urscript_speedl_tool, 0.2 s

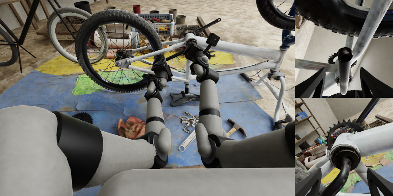R 226 342 683, -1 0 100, 88 47 1, 64. L 90 418 663, 25 -13 96, -46 -89 0, 49. Base. Camera 786, -1 72 70, 100 1 0

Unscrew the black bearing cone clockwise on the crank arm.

speedl(in_tool([-0.008, 0.009, 0.037, -0.01, -0.01, 0.01]), a=5) # right
rq_move(69) # right
speedl(in_tool([0.006, 0.003, 0.034, -0.02, 0.04, -0.06]), a=5) # left
rq_move(116) # left
set_base([0.000, 0.000, 0.00])
